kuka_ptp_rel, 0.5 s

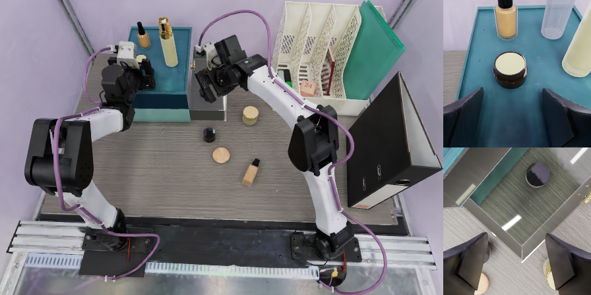R joints 35 132 125 -41 -8 -7, 466 45 137, 46 49 -74, 71 -71 -3, 73. L joints -2 98 53 40 0 0, 511 292 182, 99 -3 -10, -3 -100 0, 70. Camera -128 7 834, 48 1 -88, 4 -100 1

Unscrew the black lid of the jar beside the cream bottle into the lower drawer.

R: PTP_REL {A1 6.36, A2 -5.13, A3 -10.61, A4 -0.40, A5 10.19, A6 15.27}
R: GRIP(73.7)
L: PTP_REL {A1 -0.80, A2 -3.45, A3 -1.61, A4 -1.76, A5 -0.01, A6 -0.49}
L: GRIP(70.4)
